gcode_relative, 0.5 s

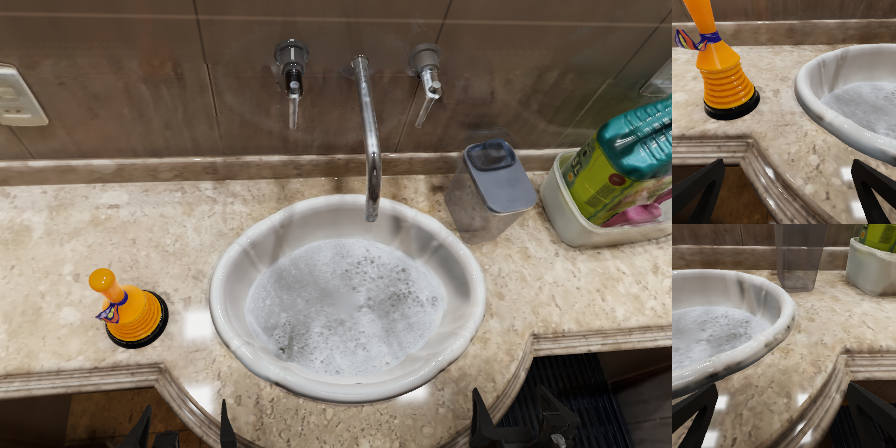R 558 -235 63, 95 -1 -33, 0 -100 3, 99. L 558 241 63, 94 2 -35, 2 -100 0, 99. Base. Camera 469 109 794, 46 -12 -88, -6 -99 10

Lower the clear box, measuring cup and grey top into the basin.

M100 (base) 25.4 0.0 0.0
